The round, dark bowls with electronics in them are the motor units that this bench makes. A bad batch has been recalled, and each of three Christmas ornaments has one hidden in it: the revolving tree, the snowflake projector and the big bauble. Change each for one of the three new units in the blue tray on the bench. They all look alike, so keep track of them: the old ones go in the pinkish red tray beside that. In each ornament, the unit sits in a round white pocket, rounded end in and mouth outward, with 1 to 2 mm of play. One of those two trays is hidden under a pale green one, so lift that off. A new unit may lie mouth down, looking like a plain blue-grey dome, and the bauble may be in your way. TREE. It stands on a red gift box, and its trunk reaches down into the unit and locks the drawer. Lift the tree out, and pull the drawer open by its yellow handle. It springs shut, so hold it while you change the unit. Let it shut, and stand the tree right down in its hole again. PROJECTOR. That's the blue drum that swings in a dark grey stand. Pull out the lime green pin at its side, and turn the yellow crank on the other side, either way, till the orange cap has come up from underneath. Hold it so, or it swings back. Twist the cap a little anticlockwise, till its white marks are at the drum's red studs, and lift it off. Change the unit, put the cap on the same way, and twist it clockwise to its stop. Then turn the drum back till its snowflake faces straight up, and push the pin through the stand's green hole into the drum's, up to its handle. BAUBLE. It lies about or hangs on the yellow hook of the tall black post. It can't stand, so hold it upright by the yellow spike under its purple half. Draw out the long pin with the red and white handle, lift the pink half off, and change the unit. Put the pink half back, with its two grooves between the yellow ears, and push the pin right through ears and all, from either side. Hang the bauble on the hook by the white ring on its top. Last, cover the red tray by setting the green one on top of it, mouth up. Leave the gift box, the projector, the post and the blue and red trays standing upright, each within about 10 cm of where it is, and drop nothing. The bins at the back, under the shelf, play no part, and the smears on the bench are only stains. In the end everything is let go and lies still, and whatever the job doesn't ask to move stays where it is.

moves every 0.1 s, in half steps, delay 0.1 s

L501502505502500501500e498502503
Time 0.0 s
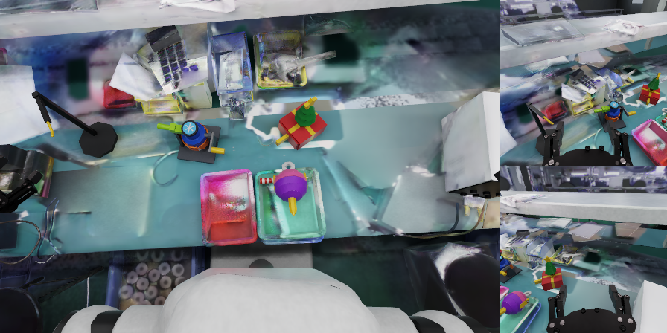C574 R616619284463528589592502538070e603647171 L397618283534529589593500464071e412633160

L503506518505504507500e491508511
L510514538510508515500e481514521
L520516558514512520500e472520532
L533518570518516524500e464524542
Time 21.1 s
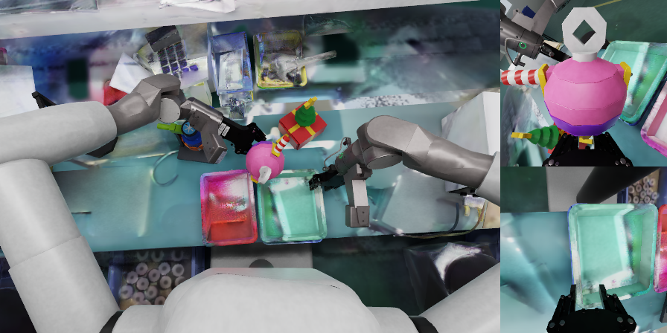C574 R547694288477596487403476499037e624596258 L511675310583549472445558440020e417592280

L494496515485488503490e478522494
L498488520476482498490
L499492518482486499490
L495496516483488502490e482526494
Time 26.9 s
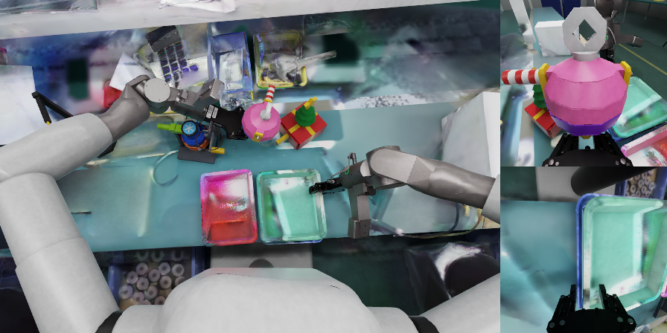C574 R548705287466594499406466493037e628600252 L505673321590536477475500403020e409608277

R500502500500502500463
R500500500500500500476
R500500500500500500495
hold
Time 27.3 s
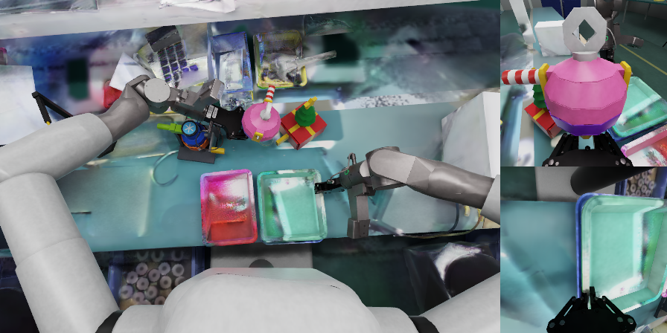C574 R548705287466594499406466494004e628600252 L505673321590536477475500403020e409608277

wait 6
R500470500
R500440500
R497408505
R498390508
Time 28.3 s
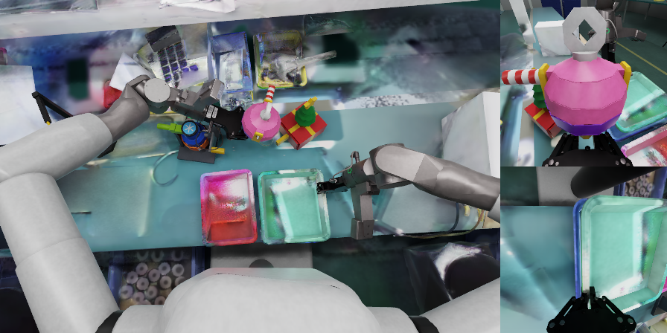C574 R549698286467594498406467494004e629598249 L505673321590536477475500403020e409608277

R496428511
R496474511
R499496502
hold
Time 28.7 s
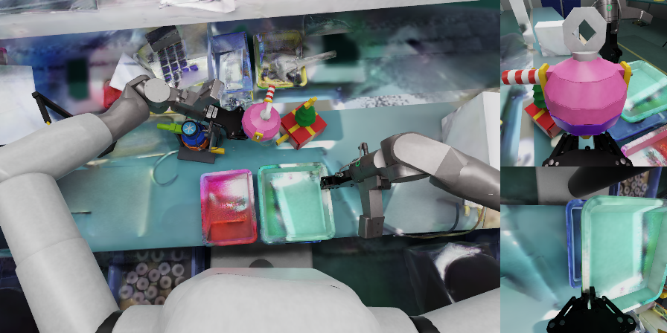C574 R549687287466594499406466494004e631596244 L505673321590536477475500403020e409608277

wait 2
R508500509501502503497e503504495
R539506537504512505497e514516471
R588518563507524504497e524534442
R637534566507534504497e530548413
R679550546505542503497e526554392
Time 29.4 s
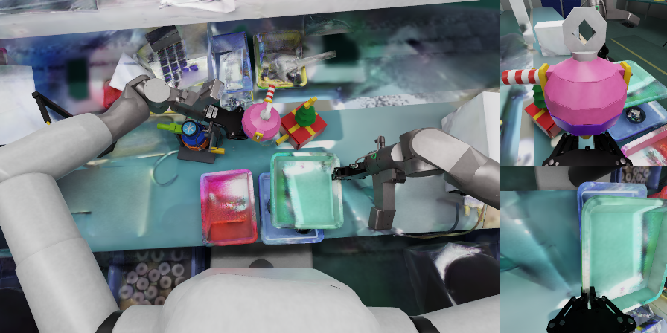C574 R561689296464593506407464502004e634600236 L505673321590536477475500403020e409608277

R706564508499546502497e518556381
R707574466493546500497e507552381
R688578431488544497497e496544391
R641562425489534498497e490536413
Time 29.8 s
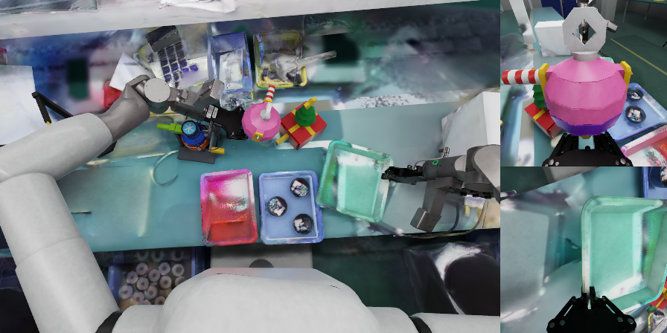C574 R601702295468593515411465529004e637610215 L505673321590536477475500403020e409608277

R582538446493522500497e492522447
R533516475496510502497e496508479
R506504494
hold
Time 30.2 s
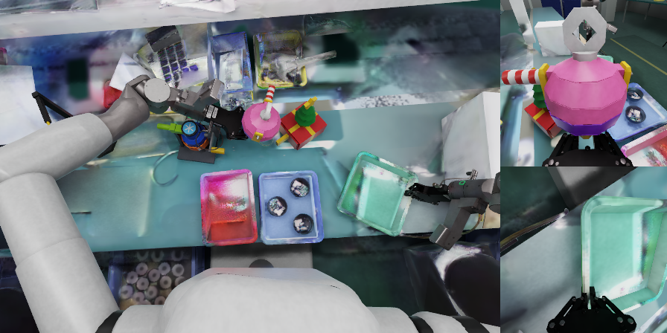C574 R616709286470594515416466542004e636614205 L505673321590536477475500403020e409608277

hold
hold
R500504500
R500506500
R500508500
